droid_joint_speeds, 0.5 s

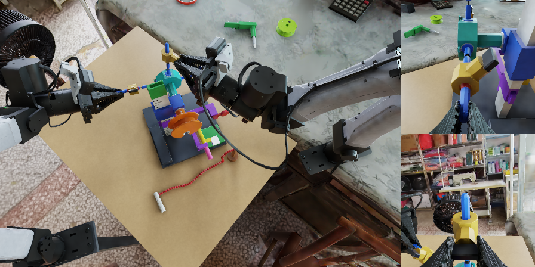R joints 63 88 35 61 24 4, 258 -45 262, 78 61 13, 63 -77 -12, 20. L joints -23 91 49 7 60 32, 287 120 175, 3 -96 -28, -100 -3 0, 8. Camera -83 15 709, 36 -10 -93, -32 -95 -2

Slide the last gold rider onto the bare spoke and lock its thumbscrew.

[0.00, 0.01, -0.01, 0.02, 0.00, -0.01, 0.91, 0.00, 0.00, 0.00, 0.00, 0.00, 0.00, 0.95]
